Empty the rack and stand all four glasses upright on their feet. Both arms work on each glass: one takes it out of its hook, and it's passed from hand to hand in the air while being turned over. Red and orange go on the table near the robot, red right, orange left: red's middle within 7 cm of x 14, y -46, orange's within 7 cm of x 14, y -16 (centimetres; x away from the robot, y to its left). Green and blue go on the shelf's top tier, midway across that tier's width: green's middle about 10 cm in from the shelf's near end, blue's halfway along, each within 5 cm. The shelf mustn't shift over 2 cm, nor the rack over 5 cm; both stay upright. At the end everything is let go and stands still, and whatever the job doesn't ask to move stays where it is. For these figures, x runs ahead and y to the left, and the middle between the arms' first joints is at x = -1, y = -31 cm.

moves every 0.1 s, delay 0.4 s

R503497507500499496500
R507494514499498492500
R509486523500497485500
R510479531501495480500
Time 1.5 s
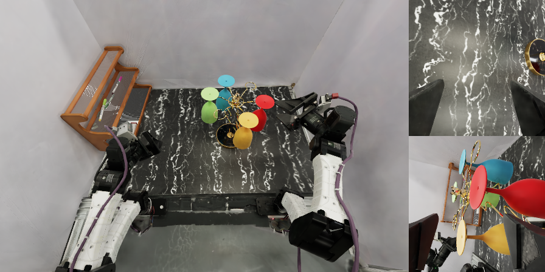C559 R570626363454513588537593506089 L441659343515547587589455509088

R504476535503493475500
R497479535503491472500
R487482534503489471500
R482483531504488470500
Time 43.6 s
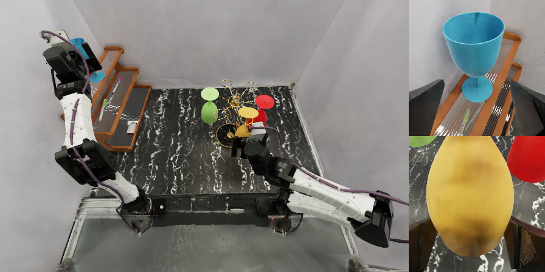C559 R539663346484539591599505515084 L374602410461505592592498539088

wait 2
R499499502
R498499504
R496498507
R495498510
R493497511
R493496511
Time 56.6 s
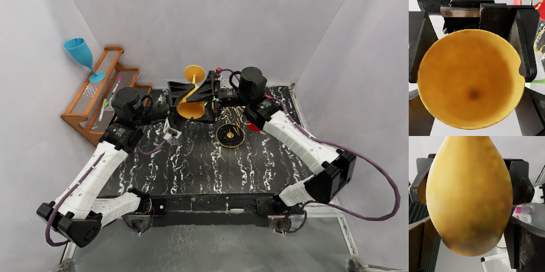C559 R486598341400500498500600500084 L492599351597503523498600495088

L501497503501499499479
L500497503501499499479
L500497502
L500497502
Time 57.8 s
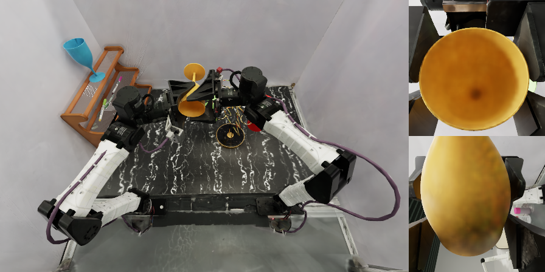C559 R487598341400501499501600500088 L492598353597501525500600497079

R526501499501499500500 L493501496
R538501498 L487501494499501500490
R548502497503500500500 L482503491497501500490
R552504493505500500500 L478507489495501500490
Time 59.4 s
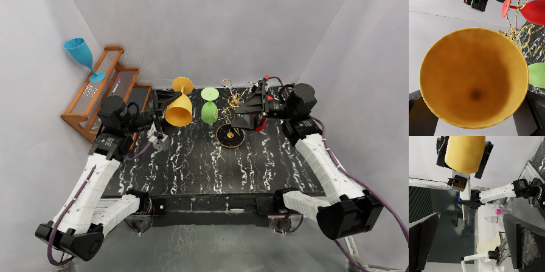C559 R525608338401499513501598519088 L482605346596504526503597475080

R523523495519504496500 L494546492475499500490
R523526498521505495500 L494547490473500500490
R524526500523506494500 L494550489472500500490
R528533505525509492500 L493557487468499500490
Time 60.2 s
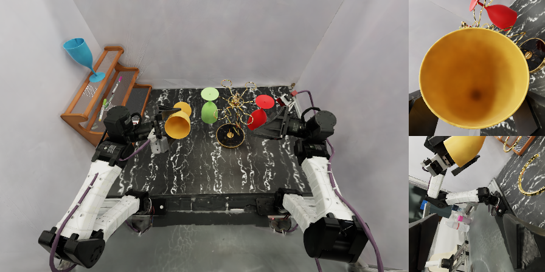C559 R542625336405498530514585551088 L478623343596512526506580441080

R518524509518506492500 L497543485476500499490
R520529513518508492500 L496546484474500499490
R521528515519508490500 L496546483473499499490
R518525513517507491500 L496541484475500499490
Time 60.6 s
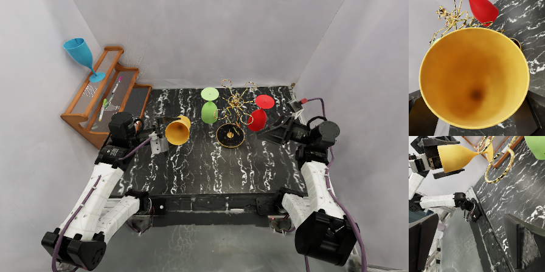C559 R548632339408498538525572564088 L477633341595516526509566426080

R521528515518509490500 L496544482473500499490
R521530516519510489500 L496545481472500498490
R519526515516509490500 L496542482475500498490
R521527518517510489500 L496545480473500498490
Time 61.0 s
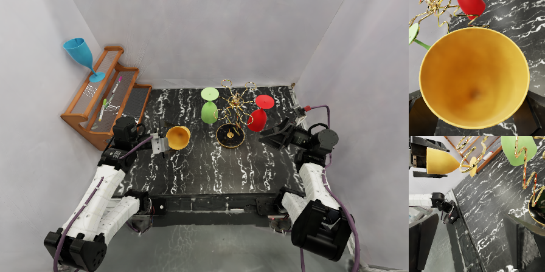C559 R554642343412498547537559572088 L476642338595521525511550414080

R523527521520512488500 L496545478472500498490
R521524517516511490500 L497539479476500498490
R522527519516512489500 L497545478475500498490
R523523521520513487500 L498549478475500497490
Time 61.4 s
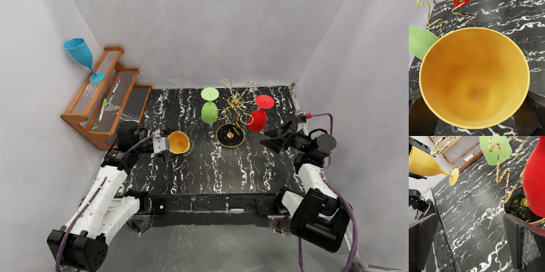C559 R559649346415498552545547576088 L475650336594524523514536408079

R519517517518511488500 L498543480479501497490
R518520518516511489500 L498540482482501497490
R516515518514510489500 L499533485487502497490
R515512518516510487500 L500535485488502497490
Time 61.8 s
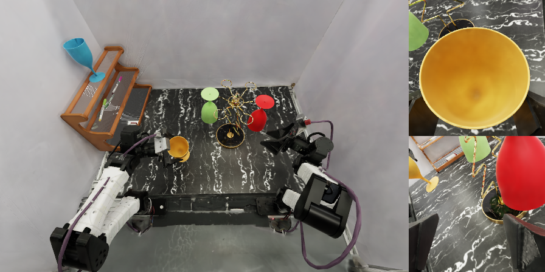C559 R564658351421497561557531576088 L474661332594528521517515403079

R513511515512509490500 L500532486489502497490
R510511515510508491500 L500522488492502497490
R508510514508507492500 L501513490494502497490
R506509514507506493500 L501509490495503497490
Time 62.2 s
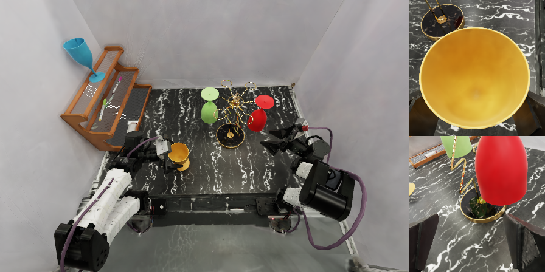C559 R568664356425497566565518574088 L473670330594529519518506402079

R504509513506505494500 L501510489494503497490
R503508512505505495500 L501511489494503497490
R503507511505505495500 L501510489494503497490
R503507510505505495500 L500509490495502498490
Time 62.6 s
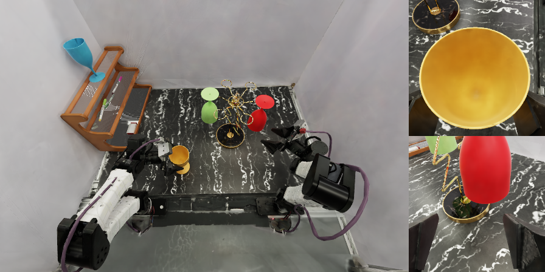C559 R570667359429496570570508571088 L473672330594529520519504402079

R503507508504504496500 L500505493497502499490
R503506506503503497500 L500503495
R502503504502502498500 L500502497
R501501502 L500502498
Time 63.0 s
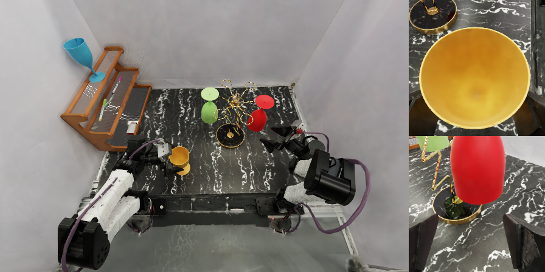C559 R570669362431496573573503569088 L473673328594528517518501402079

R501501502 L499502498
R501502501 L499502499
R500502501
R500502501
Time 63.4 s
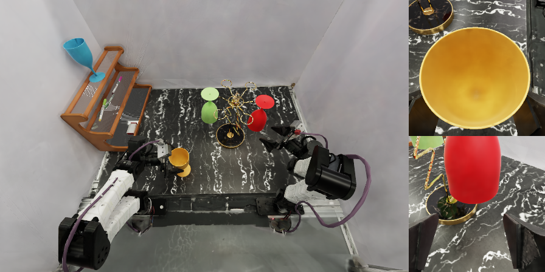C559 R571669363432496574574501568088 L473673327595527516517500401079

R500502500
R500502500
R500502500
R500502500
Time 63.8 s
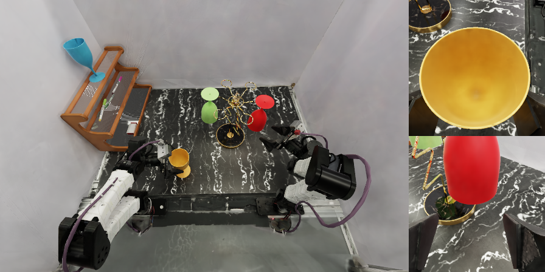C559 R571669363433495574574499567088 L473674327595528515516499401079

R500502500
hold
hold
hold
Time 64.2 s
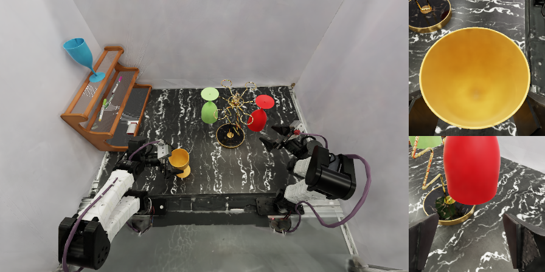C559 R571669363433495574574499567088 L473674327595528515516499401079

hold
hold
hold
R497499504 L499502502499499499490
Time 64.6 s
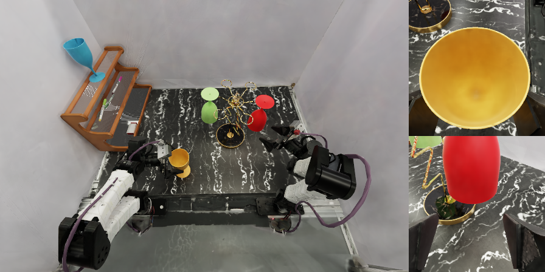C559 R571670363433496574574500567088 L473674327595528515516499401079

R493499508 L498504502498499497490
R485497517 L496508503498499496490
R481495525 L496510501497500495490
R482493530 L499508500499501495490
R487491532503503498500 L501506499501502496490
R492491529503504498500 L503504499502502496490
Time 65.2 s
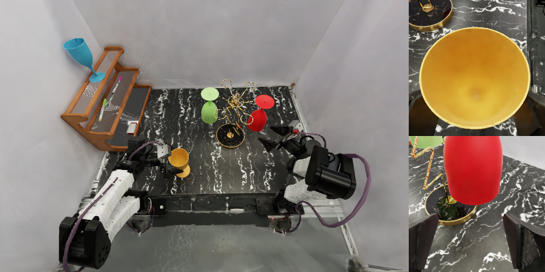C559 R568671364432497573573502568088 L472676328595528517518498402079

R494490526504504498500 L502503499502502497490
R495490522504503498500 L502502499
R496490520504503499500 L501501499
R497489518504502499500 L501501499500501499514
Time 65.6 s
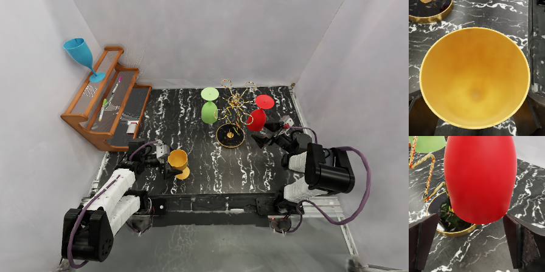C559 R561671370431498572572503569088 L471679328595526517519494402079

R497488517505501499500 L501501498499501499510
R499488514505501499500 L501501498499501499509
R500488510505501499500 L501501498
R501488508505500499500 L500500498
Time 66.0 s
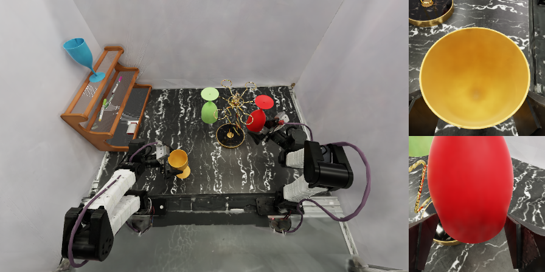C559 R558672374432499574574504568088 L472679328595525517518496402080

R501487507505500499500 L498499498
R500487507506500498500 L493497498
R500487507506500498500 L489496496500500501500
R500488506505500499500 L487492496499501502500
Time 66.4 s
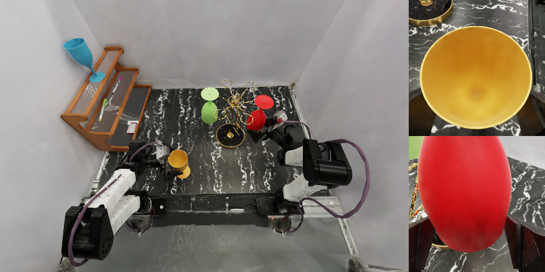C559 R558672376433499574574504567088 L472680328596525516518495402088

R501490504504500499500 L487485496500502503500
R501493502 L487480495500503505500
R500495501 L488479492499503506500
R500496500 L492484489498503505500
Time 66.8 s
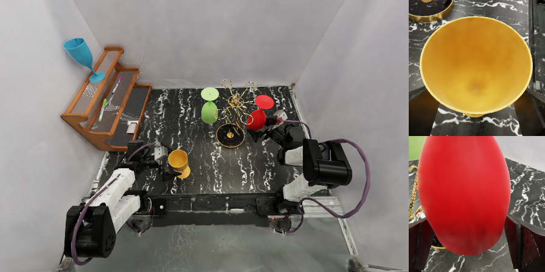C559 R558670377433498574574502567088 L468680328595526518520495402088

R500496500 L494485489498502506500
R500497500 L495488490496502507500
L494487493497501508500
L493487496498500508500
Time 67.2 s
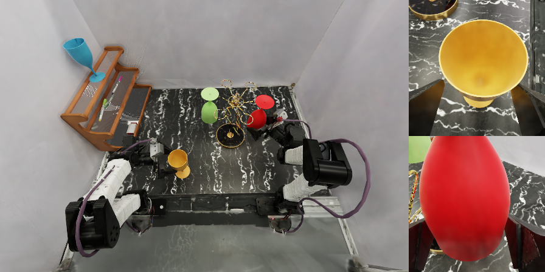C559 R558669378433497574574501567088 L465675329594528517519497402088

L493490496497500508500
L493491496497500508500
L494490497498500508500
L494491497498500508500
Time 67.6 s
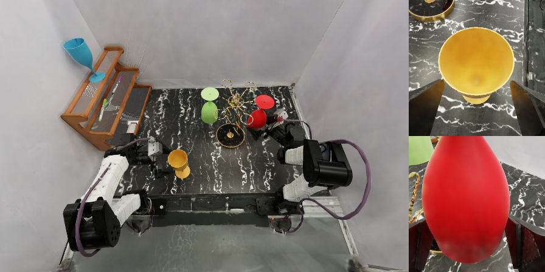C559 R558669378433497574574500567088 L464671327594532515517496402088

L495494497498500507500
L496496497498500506500
L497498497498500505500
L497498497499500504500
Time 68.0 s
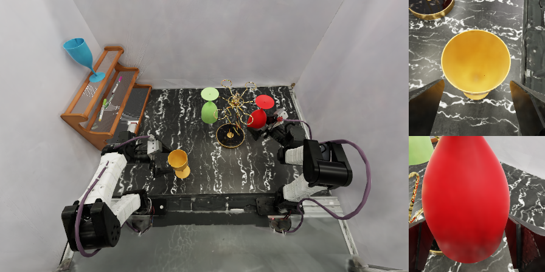C559 R558669378433497574574500567088 L463669327592536515518496402088

L498497498499500504500
L498497498499500503500
L498496499
L499497499
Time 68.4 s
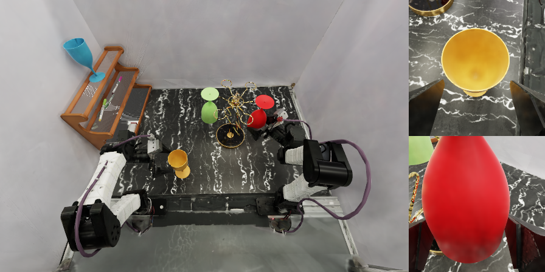C559 R558669378433497574574500567088 L462669326591538515518495402088

hold
hold
hold
hold
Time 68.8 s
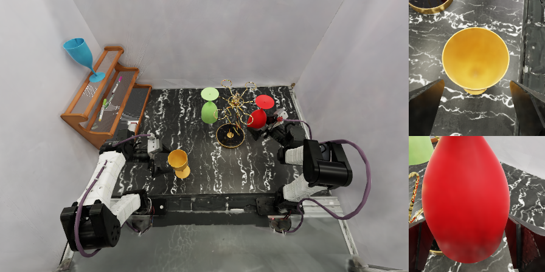C559 R558669378433497574574500567088 L462668326591540515518495402088

hold
hold
R500500500500500500474
R500500500500500500474
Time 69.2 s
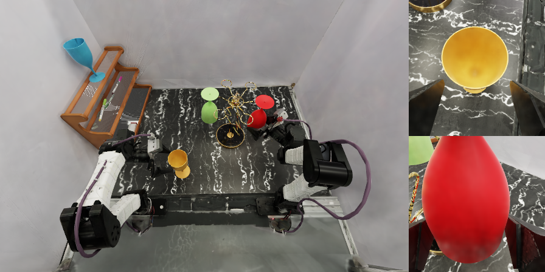C559 R558669378433497574574500567088 L462668326590540515519494402088

R500500500500500500481
R500500500500500500481
R500500500500500500481
hold
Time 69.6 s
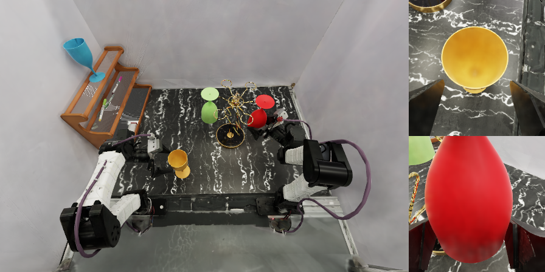C559 R558669378433497574574500567082 L462668326590540515518494402088

hold
R500499500
R499497500
R501494500501501497490
R502490501501502495490
R504488501501504492490
R506490501501506489490
R506497501499507488490
R506503501497508488490
R504508501495506491490
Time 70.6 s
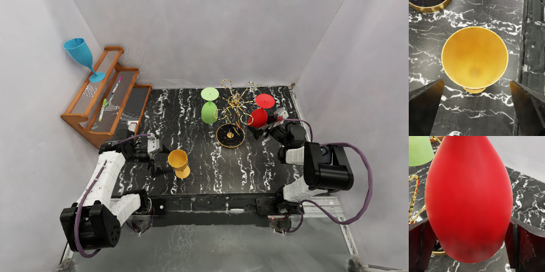C559 R558664378435496576576493565082 L462668326590540515518494402088

R504511501495504495490
R503511500495502497490
R502509500496501499490
R501507500497501500490
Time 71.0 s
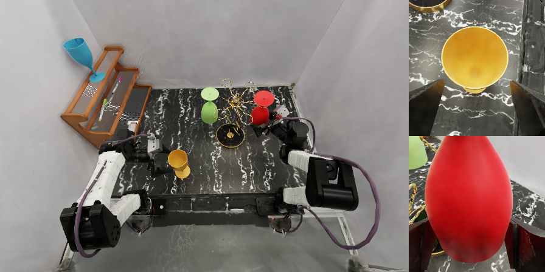C559 R559661378439500579578484561082 L462668326590540515518494402088

R500504500
R500503500
R500503499
R499502499
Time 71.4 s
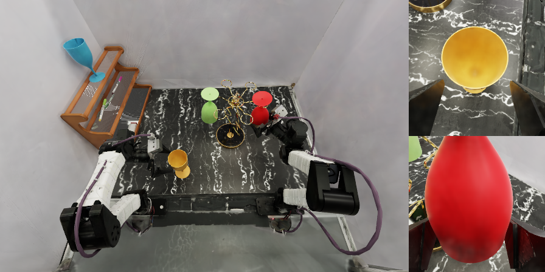C559 R560663378440504580579484560082 L462668326590540515518494402088

hold
hold
R497501499
R495501499
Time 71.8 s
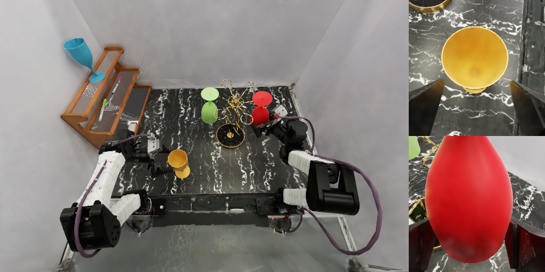C559 R560663378441505580579485559082 L462668326590540515518494402088

R492501499
R490502499
R491502499
R492501498
R494501498
R494501498
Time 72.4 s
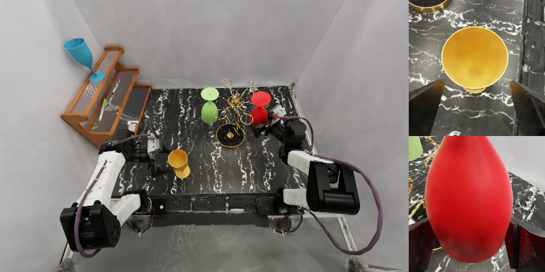C559 R558663378440505580578485560082 L462668326590540515518494402088

R493501498
R493501498
R493501496
R493501494
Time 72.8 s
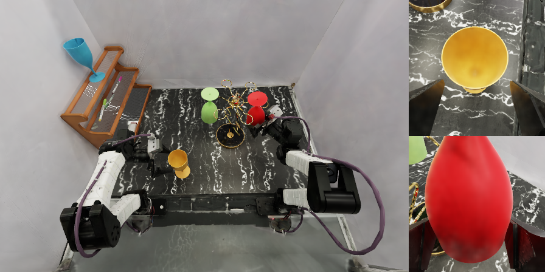C559 R555663378440505580578484560082 L462668326590540515518494402088

R496501490
R497502486
R500504483
R502508482
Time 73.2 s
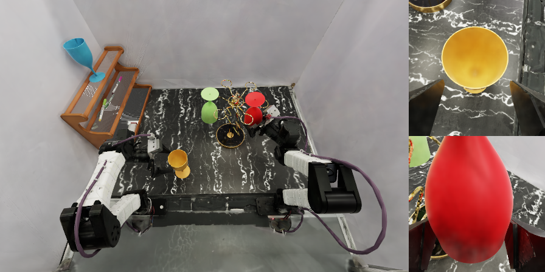C559 R552663378440505580578484560082 L462668326590540515518495402088

R502510486497500500490
R503511487496500500490
R505512487496500500490
R505512487496500501490
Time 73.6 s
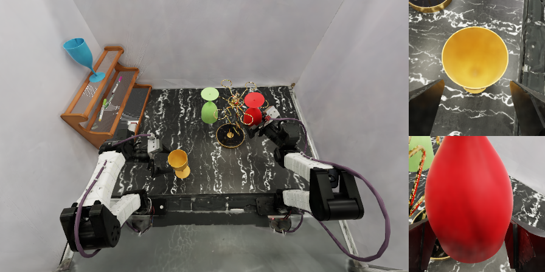C559 R551661375440503580578482559082 L462668326590540515518495402088

R507511486
R509511488
R509511488
R505510489
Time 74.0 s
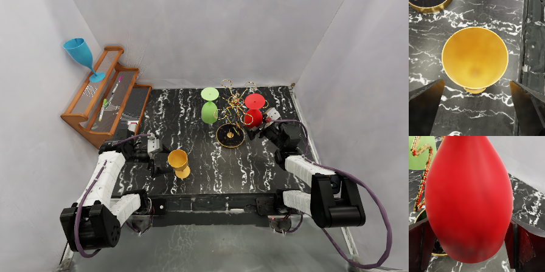C559 R552661373440504580579483560082 L462668326590540515518495402088

R502511490
R500511491497498500490
R501511492
R501511492
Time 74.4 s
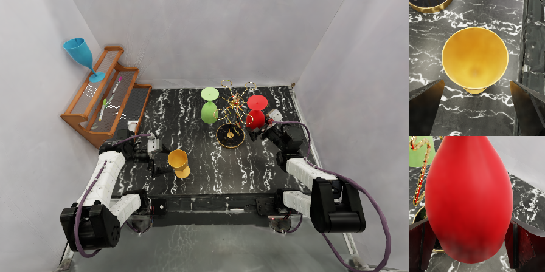C559 R554661372442503581580483558082 L462668326590540515518495402088

R501510492
R501508493
R500504496
hold
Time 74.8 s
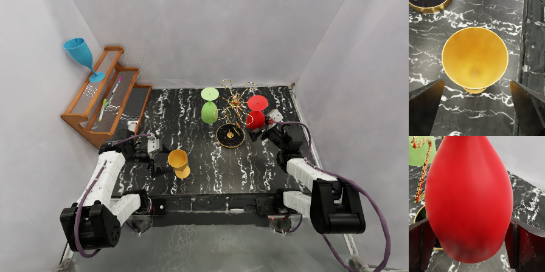C559 R554662372441504580579484559082 L462668326590540515518495402088

hold
hold
hold
R504501499 L500493500498499499500
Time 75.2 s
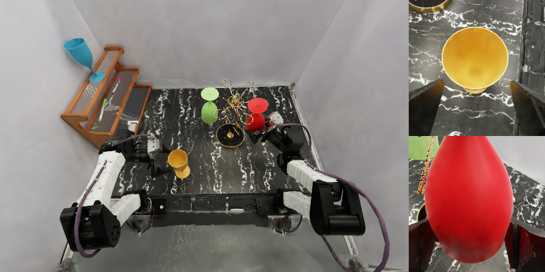C559 R554663370440506580578485560082 L462668326590540515518495402088

R507500498 L500486501497497498500
R513500495 L502477502493495497500
R516499493 L504472500488494495500
R519500488 L507470499482492493500
R520501483 L510470498479492491500
R519502477500497500490 L513476496476492489500
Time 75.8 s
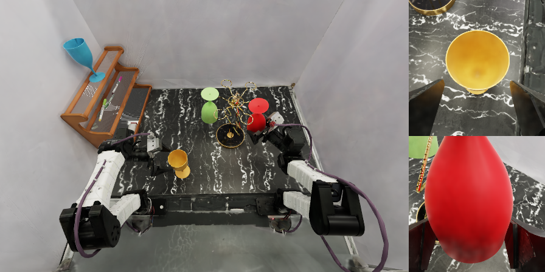C559 R556663370441506580579485559082 L462664328590539516519496402088

R518502472501496499490 L516480496475493489500
R505499472505491496490 L517485498476495489500
R492496473508487492490 L518486499478496490500
R476492477511483489490 L519488499479497490500
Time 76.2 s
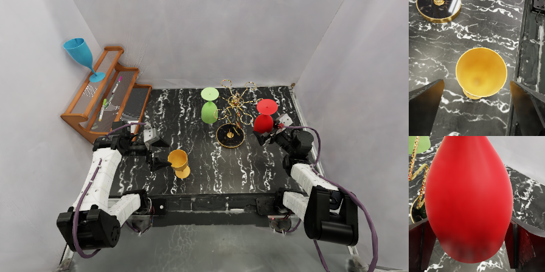C559 R565662366443504582581484557082 L464655329592536518525483405088

R469491479514482488490 L519490499479497490500
R466492482516482487490 L519492497478498490500
R463493484517482487490 L518496495477498490500
R464491485518483487490 L517496493476499491500
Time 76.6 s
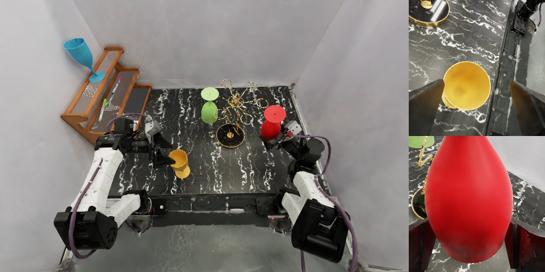C559 R566659358437500577574472561082 L469650328595529514525459412088

R464488485521484487490 L517496492476499492500
R465487484522486487490 L516494492477499492500
R466490484522486488490 L514494491477500493500
R467491484523487488490 L512493492476500493500
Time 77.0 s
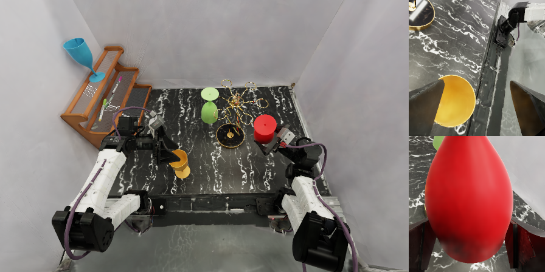C559 R555656352423497564558454567082 L475648327597522509521440422088

R468494484522488489490 L512492492476500493500
R467493483523488489490 L511494492476500494500
R468491484523489489490 L510493492476500495500
R469491486523491490490 L509490493477500495500
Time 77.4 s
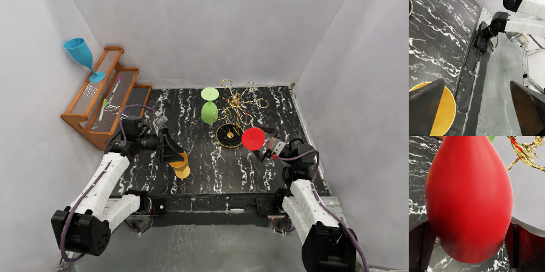C559 R545653347414494551542436564082 L479645325599517504515426434088

R470491487522492491490 L508491494477500496500
R470486487523492492490 L508492493477501496500
R470481488524492493490 L508491494478501496500
R469475488525492493490 L509491494478501497500
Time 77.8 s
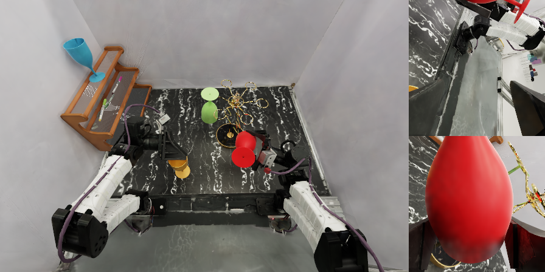C559 R532651338405493531523418552082 L482642322599510498508411455088

R468470488526492494490 L510491495478501497500
R468471489524493495490 L514492495480501498500
R471476493521495495490 L516495497482500499500
R475481497517497495490 L516496498484499499500
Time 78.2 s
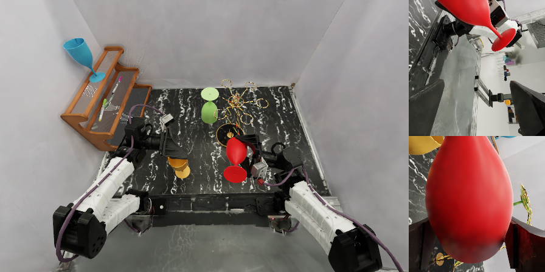C559 R522647330401494515511407534082 L484639319600505493503404474088

R479482500514499496490 L516498502488496499500
R483484501512499497490 L515500505490494499500
R485485502510500497490 L515502506492493500500
R487487503508500498490 L514502508494492500500
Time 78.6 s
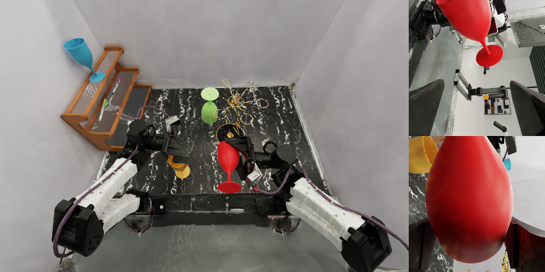C559 R514641325400496504505401516082 L488636315599502484501401489088

R488487502507500498490 L512503508494492500500
R489487502506500498490 L512504510495492500500
R489487502506500499490 L511504510495492500500
R489486502505500499490 L511504509496492499500
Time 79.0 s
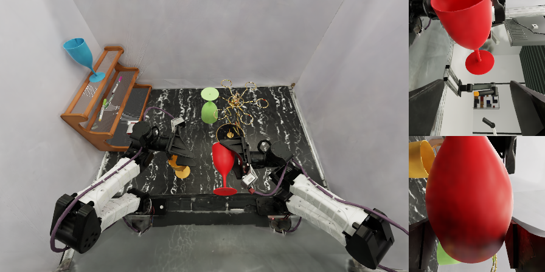C559 R510639323400498500502400507082 L491635313598501482501400495088

R490488502504501499490 L510503509497492499500
R492489503503501499490 L508503509498492499500
R494489504503502500490 L506505510498492500500
R496490505 L505505510498492500500
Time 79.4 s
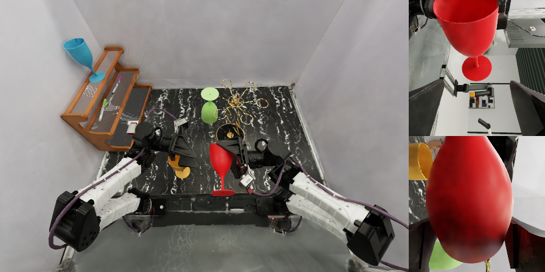C559 R508638323400500498500400502082 L493635313598501482501400499088

R496491505 L505506510498492500500
R496491504 L505506510498493500500
R496491504 L504505509498493500500
R496491504 L503504507498495500500
